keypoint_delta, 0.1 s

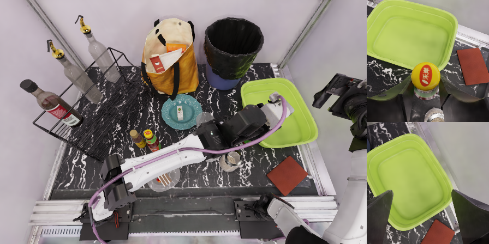R 452 444 287, 32 44 84, 93 0 -36, 86. L 257 518 233, 84 35 42, 45 0 -89, 36. Camera 780, -2 90 43, 100 2 0

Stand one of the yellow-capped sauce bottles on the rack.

R500500500500500500500500500 L445411504474477569501478501
